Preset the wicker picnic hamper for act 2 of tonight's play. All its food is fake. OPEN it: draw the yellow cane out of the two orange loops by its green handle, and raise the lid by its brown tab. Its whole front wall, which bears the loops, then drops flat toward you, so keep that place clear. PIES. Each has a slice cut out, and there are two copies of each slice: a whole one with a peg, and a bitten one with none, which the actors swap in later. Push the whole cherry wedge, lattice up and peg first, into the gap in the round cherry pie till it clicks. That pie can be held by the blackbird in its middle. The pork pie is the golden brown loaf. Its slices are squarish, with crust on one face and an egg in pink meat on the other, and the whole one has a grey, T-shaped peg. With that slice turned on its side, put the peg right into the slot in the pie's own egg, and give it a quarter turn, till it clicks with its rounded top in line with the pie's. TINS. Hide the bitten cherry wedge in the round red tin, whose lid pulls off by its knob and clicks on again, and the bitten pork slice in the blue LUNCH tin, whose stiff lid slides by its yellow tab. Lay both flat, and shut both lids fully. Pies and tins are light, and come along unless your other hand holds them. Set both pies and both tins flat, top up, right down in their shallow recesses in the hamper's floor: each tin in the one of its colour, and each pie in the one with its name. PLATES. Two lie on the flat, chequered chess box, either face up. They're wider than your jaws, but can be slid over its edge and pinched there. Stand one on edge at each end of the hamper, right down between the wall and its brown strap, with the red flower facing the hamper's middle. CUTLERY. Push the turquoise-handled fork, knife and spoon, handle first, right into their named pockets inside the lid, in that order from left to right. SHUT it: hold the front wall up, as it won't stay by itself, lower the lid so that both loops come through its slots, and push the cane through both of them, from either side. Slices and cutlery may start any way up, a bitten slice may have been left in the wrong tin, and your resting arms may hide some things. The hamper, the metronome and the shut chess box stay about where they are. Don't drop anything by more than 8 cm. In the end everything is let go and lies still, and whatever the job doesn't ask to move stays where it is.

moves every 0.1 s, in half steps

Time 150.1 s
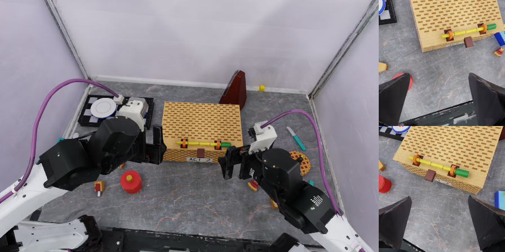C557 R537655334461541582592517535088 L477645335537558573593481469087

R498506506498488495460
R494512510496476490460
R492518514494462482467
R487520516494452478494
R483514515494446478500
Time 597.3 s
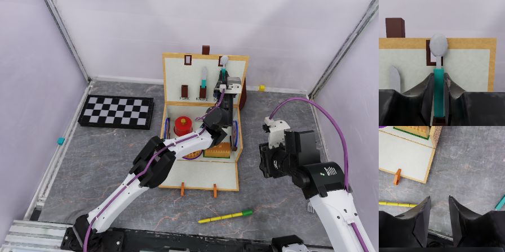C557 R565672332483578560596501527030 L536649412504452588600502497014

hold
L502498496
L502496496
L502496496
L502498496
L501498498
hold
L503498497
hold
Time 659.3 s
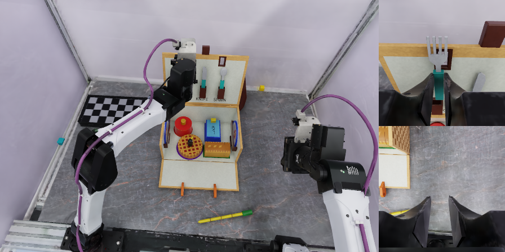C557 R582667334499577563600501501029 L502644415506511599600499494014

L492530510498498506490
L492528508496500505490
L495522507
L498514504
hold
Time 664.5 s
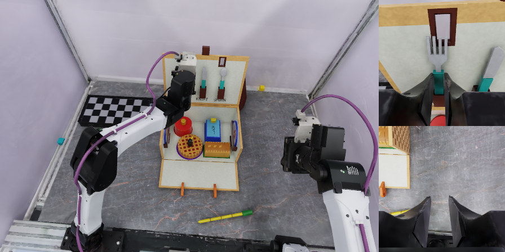C557 R582667334499577563600501501029 L501657414508515599600503492014

L500502500509496493490
L499510497507498494490
L500508496506498496490
L500510496506498496490
L498512495
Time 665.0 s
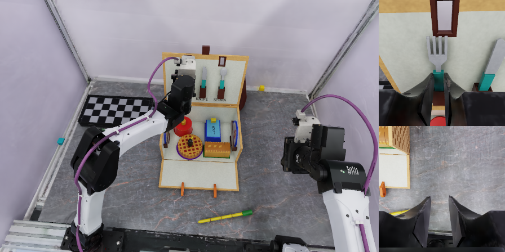C557 R582667334499577563600501501029 L501660414506513599600502494014

L498510495
L500516496
L500520494
L500516494
L502514496
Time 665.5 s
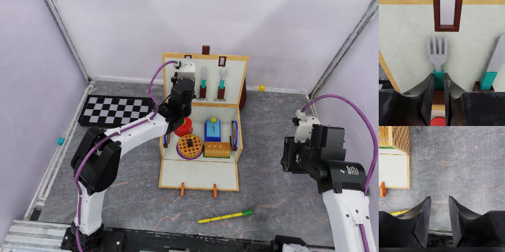C557 R582667334499577563600501501029 L501661413505511599600501495014

L502514496
L502514496
L502514496
L502514496
L502514496
L502514496
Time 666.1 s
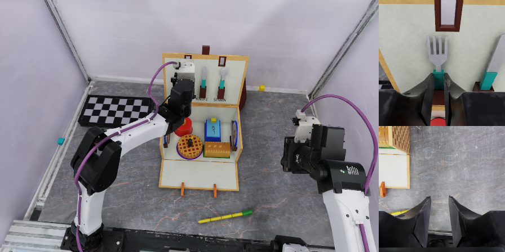C557 R582667334499577563600501501029 L501661413505510599600500495014

L502514496497504503490
L502514496497504503490
L502514496496504505490
L502514496496504505490
L503514497496504505490
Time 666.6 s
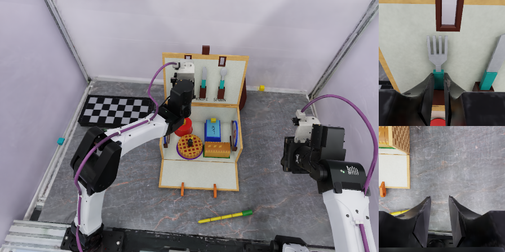C557 R582667334499577563600501501029 L500661413505509599600499495014

L503514497496504505490
L503514497494504504490
L503514497494504504490
L502514496494502504490
L502512496496502505490
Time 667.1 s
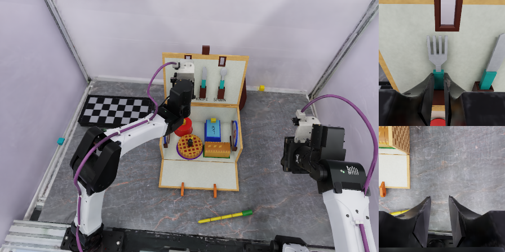C557 R582667334499577563600501501029 L501661413506509599600500494014

L502512496496500505490
L500512496496500505490
L499512497497500503517
L501510498497500503517
L499510497497500503516
L497486503503496497500
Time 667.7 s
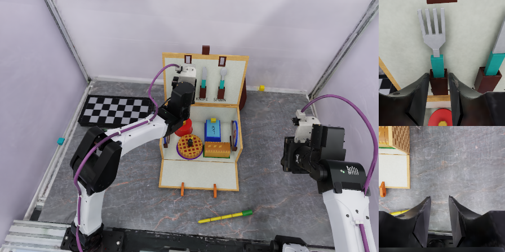C557 R582667334499577563600501501029 L500668411508518598599506491029

L498446495515494489500
L501420483520492484500
L500406470521492485500
L495386459522492483500
L491382468523492481500
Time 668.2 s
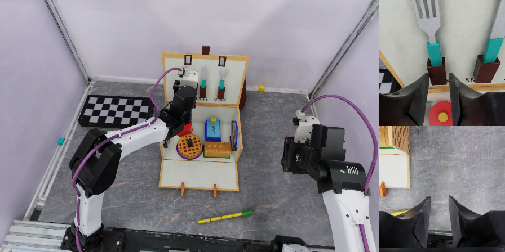C557 R582667334499577563600501501029 L501668407508520598599508491030

L493388480524492479500
L488408493521492481500
L485430500518490484500
L487434501517492485500
L488430502518492484500
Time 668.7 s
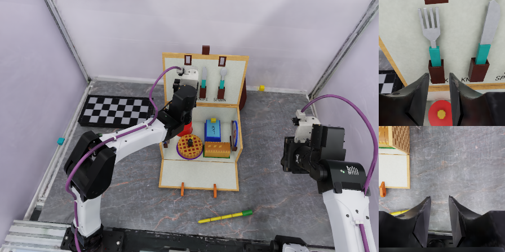C557 R582667334499577563600501501029 L502664405508517598599507491030

L490432502518494484500
L493438501517494485500
L497456503514496488500
L501480503507498494500
L503500503
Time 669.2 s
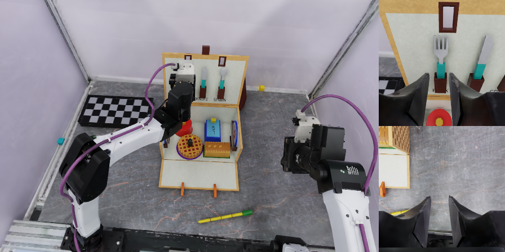C557 R582667334499577563600501501029 L500654405505508600600500495030

L506508502
L504510502
L504510502
L504510502
L504510502
L504510502
L504510502
L504508502
L504508502
R492510508507494503471 L501526477490500502506
R486520514514488504471 L498544452481500503506
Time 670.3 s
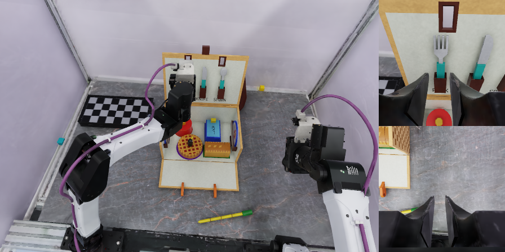C557 R581667334498577564600501502010 L500655405505509599600499495033

R482526516517484505481 L496552442477498503505
R479522524522480505500 L488556426474498505500
R478514532528478505500 L478544422475494503500
R475516535531476504500 L472542415474494500500
R479510530526480504500 L476530434478494500500
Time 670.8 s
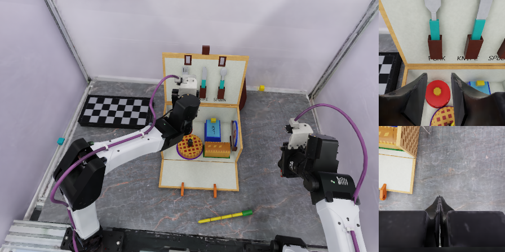C557 R578674336489571570599503512000 L502666392506525597600501493035

R478510528526480504500 L477536430478494500500
R478512528528478505500 L477544425478494502500
R477522525526476504500 L475552414474494505500
R475526524529476503500 L477552408472494504500
R471522527529474503500 L475548409473494502500
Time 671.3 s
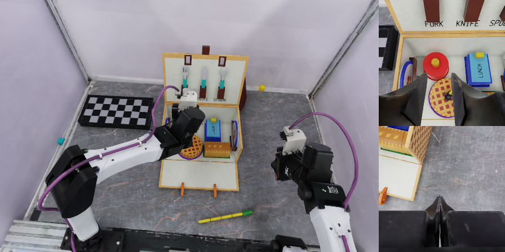C557 R575681338480563575597505523000 L502674379507539592600500492035

R472520525531474504500 L471550412475492503500
R474516526531474504500 L470552410474492505500
R474516526531476504500 L472552411472492504500
R475516524531476504500 L471552412474494505500
R474516522529476503500 L470552412472494504500
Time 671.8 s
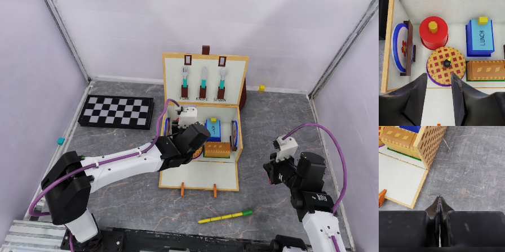C557 R571689340469554578594504534000 L502684364506553585600500493035

R476514521529476503500 L471554408472494504500
R476510521529478503500 L477552410473496502500
R477514519525480502500 L477554408471496503500
R479520515523480503500 L476556408471496503500
R482522512518482503500 L476552412472496504500
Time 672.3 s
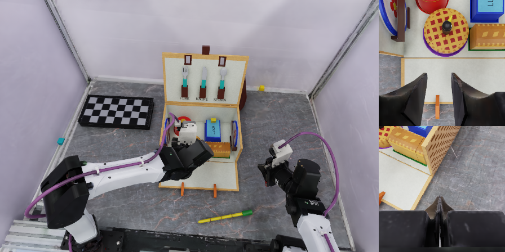C557 R568693342461545580590502543000 L502692350506564576600499494035

R481524509516482502500 L477554410472498504500
R484520508516484502500 L476554408472498504500
R484514506514486502500 L476546421475498503500
R484512506516486502500 L477544425477498503500
R487512505514486502500 L477540434479498504500
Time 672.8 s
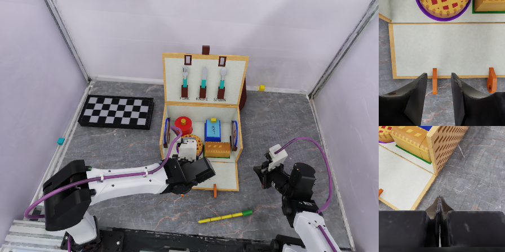C557 R565700343454541579587503549000 L502701335507576565600497493035

R488512504512488503500 L477534447482498506500
R488508504512488503500 L477532451484498506500
R490500504514490502500 L474532459488498508500
R490500504513490501500 L472534463490498509500
R491498501511492500500 L472536469492500510500
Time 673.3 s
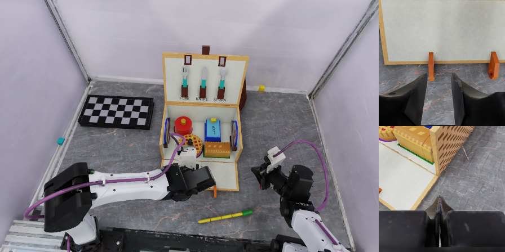C557 R564703343451538578585502553000 L502705327508580559600495493035

R493496501508494501500 L472534478494498510500
R494496498506494500500 L474534485494498510500
R495500496504494502500 L477530488496498509500
R493502495 L476536490496500509500
R493502495 L478538491496500509500
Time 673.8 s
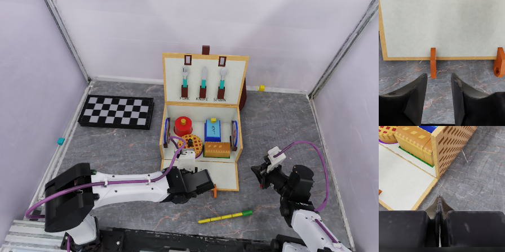C557 R564702344450536578584501554000 L501708326507581558600496494035

R493502495 L482534492499500508500
R497502497 L483528495499500508500
L483522495499500508500
L483518495499500508500
L481518494499500508500
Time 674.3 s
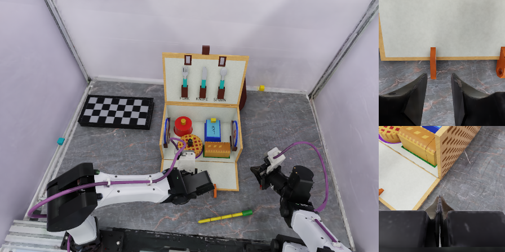C557 R563702343448535578583501555000 L501709325507582557600496493035

L480518496499500508500
L483516495500500506500
L488510497
L496504500
hold
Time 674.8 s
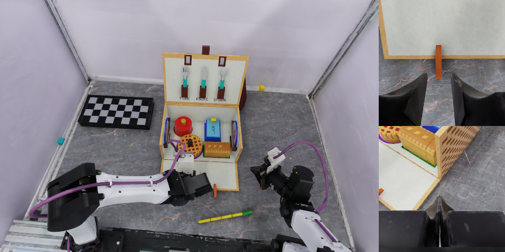C557 R563702343448535578583501555000 L499712325505582557600499493035

hold
L498504504
L500508504
L498516506
L498522506
L498516506
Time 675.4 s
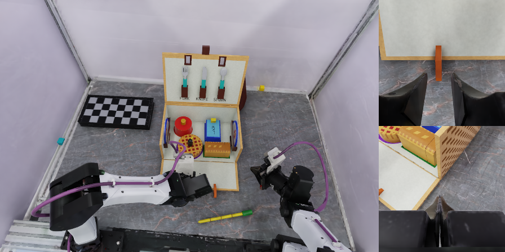C557 R563702343448535578583501555000 L499714325504582556600499493035

L498514506
L500512506
L498516506
L498514506
L500514506
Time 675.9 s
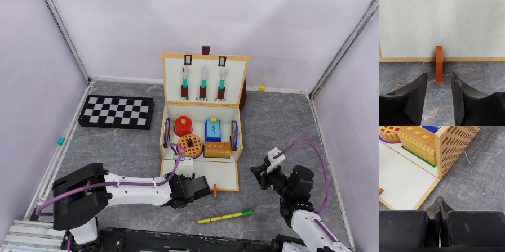C557 R563702343448535578583501555000 L499717324504582556600499493035

L501514507
L500510506
L498506506
L500500506
L500498506
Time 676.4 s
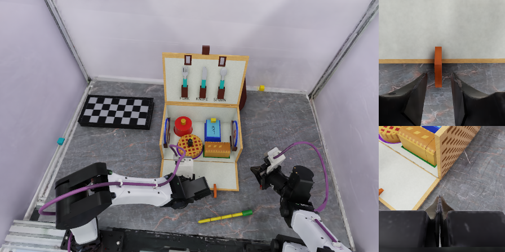C557 R563702343448535578583501555000 L499719324505582557600499493035

L497498507
L498500506
L498500506
L497500503
L497500503
L497500503
L497498503
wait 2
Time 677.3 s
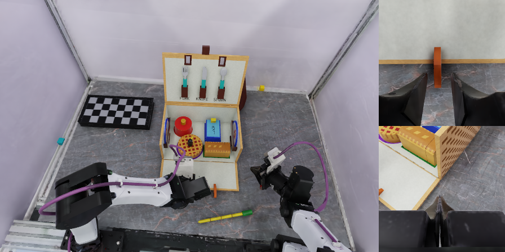C557 R563702343448535578583501555000 L499719325505582557600498493035

hold
L499500502500498500494
L499500502500498500494
L500500500500498500488
L500500500500498500488
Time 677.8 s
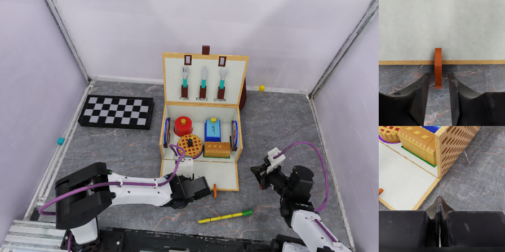C557 R563702344448535578583501555000 L499719325505582557600499493028

L500500500500498500488
L500500500500498500488
L500500500500498500490
L500500500500500500491
L501500498500500500494
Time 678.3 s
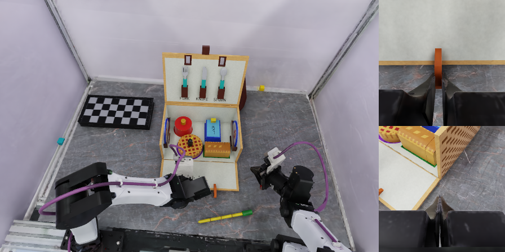C557 R563702343448535578583501555000 L499719325505582557600499493009

L498500499499500502495
L500500500499500502495
L500500500500500500495
L498500499499500502504
hold
hold
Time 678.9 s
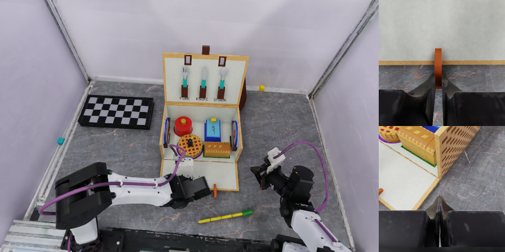C557 R563702343448535578583501555000 L499719325505582557600499493009

hold
L500492500
L498484499497500501500
L493466501494500504500
L488448502491500507500
L490428509491502505500
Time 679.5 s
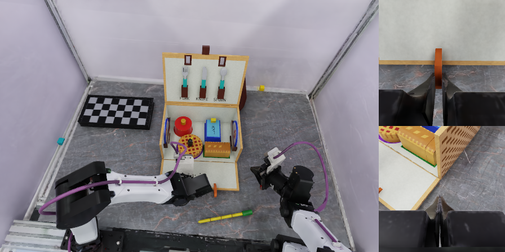C557 R563702343448535578583501555000 L499717325503584554600500495009

L489414515492502503500
L491404527493504501500
L494398536496504500500
L495398548498506499500
L492402555500506500500
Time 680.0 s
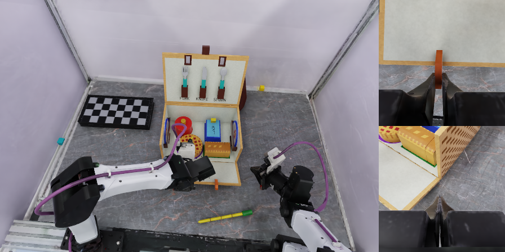C557 R563702343448535578583501555000 L499706328501588547600502495009

L495406565501506498500
L495410574503506499500
R501500503501502498500 L496422578503506499500
R503498503501504498500 L498438579500504500500
R488496508503506499500 L498452577
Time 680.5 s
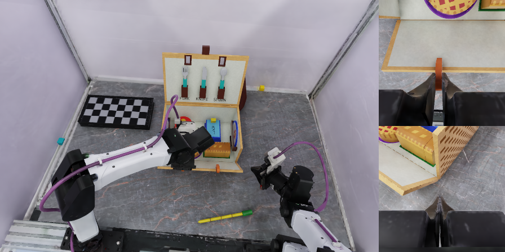C557 R564702344449536578584501554000 L500692340503590544600500494009

R473494513503506499500 L500458584500502500500
R450492516 L501466587
R441484521506504500500 L503472586501502498500
R440484525507506503500 L503480577
R442482526509508504500 L504486569
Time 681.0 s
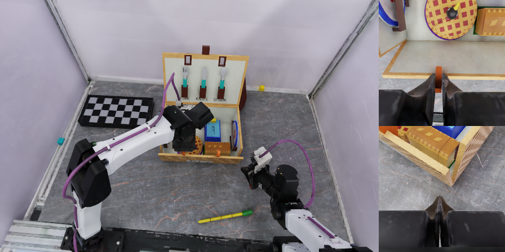C557 R553704344449539576583500556000 L500687355502591541600500495009

R441480527508506506500 L502490557
R445476529508506506500 L502492546503502497500
R460470529510506506500 L502492538
R472464542513506505500 L501494529
R478456554515504506500 L502494522505502498500
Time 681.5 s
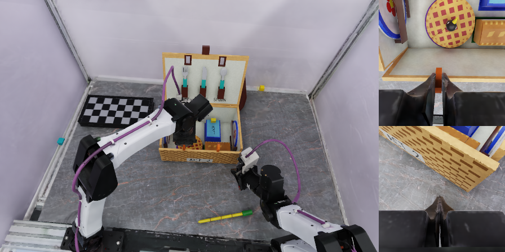C557 R546708344449542575583501556000 L501687359502592539600500495009

R480454552515502506500 L500494520507502499500
R482452549515500506500 L500492520507502499500
R485452546517500507500 L500494520507502499500
R488456545515500506500 L500494520507500499500
R490458546515500506500 L501494518505500498500
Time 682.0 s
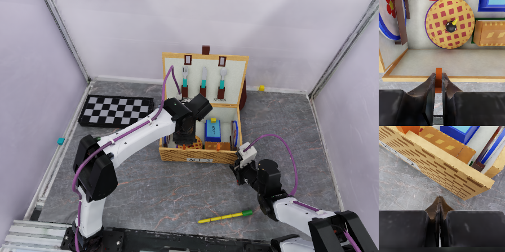C557 R545708349450542575583501555000 L501687360503592540600499494009

R492456546515500506500 L500494515
R492454546517500507500 L500494511
R492456544515500506500 L500494506
R489456537515500506500 L500494504
R489456532515498506500 L501494503
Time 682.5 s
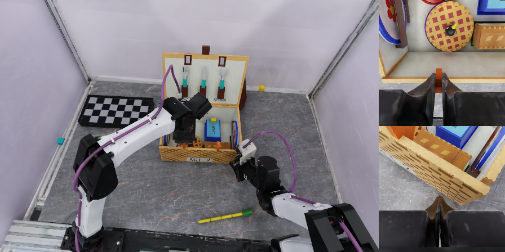C557 R545708352450542576584501554000 L501687361503591541600499494009

R489456528515498506500 L499494502
R489458528515498506500 L499494502
R489458528515498506500 L499494502
R489458528515498506500 L499494502
R490462524513498505500 L499494502
R492474514509498504500 L499494502
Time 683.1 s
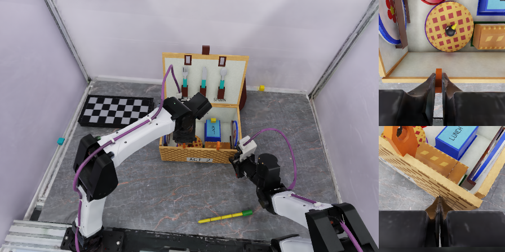C557 R544704354449538577584500555000 L501687361504591541600499494009

R497486507 L499494502
R497488507 L500494500
R500488506 L500494500
R500490506 L499494502
R500490506 L500494500
R501490507 L500494500
R501492507 L500494500
R501490507 L500494500
R501490507 L500494500
R500492506 L500496500
R500492506 L499496502
R500492506 L500496500
R500492504 L500496500
R500492504 L500496500
R498492504 L500496500
R498492504 L500496500
R500492504 L500496500
R500492504 L500496500
R500494504 L500496500
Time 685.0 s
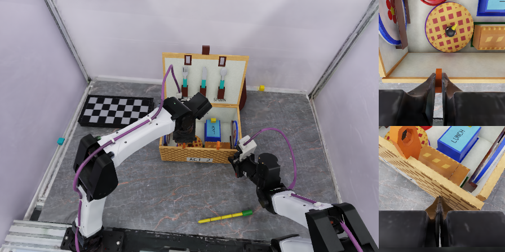C557 R543703354448537577583501556000 L501687362503591541600499494009

R500494504 L500496500
R500494504 L500496500
R501494503 L500496500
R501494503
R501496503
R501496503 L500496500
R501496503
R501496503
R501496503
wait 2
L500500496
L500500496
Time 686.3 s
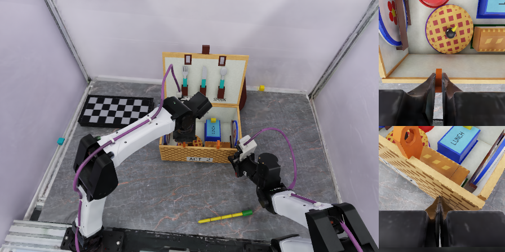C557 R543703355448536577583500556000 L501686362503591542600499495009

L498500495498502499540
L498502495497502501540
L500498485496502500533
L504506469488504502500
L510496470491506501500
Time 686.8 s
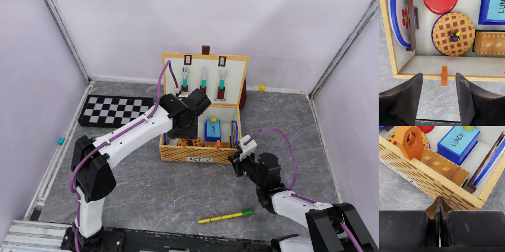C557 R543702355448536577583500556000 L498681364500588547600501496049

L517476475494508498500
L528464494508514490500
L538456507519520486500
L545456521528526484500
L552456537537530483500
